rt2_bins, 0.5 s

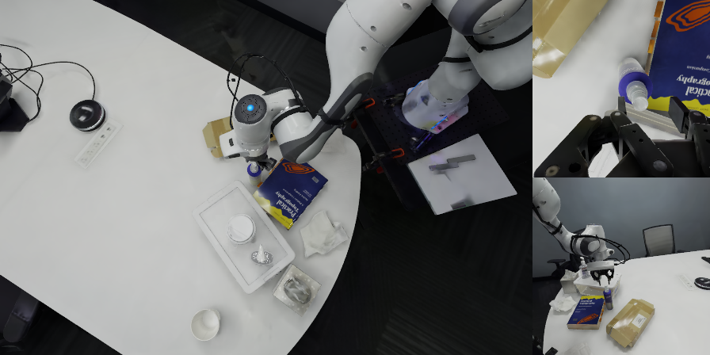R 605 -40 204, 0 0 -100, -59 81 0, 50. Camera 698 256 1096, -11 -26 -96, -92 39 0

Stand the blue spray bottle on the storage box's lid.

0 128 128 113 128 128 128 108
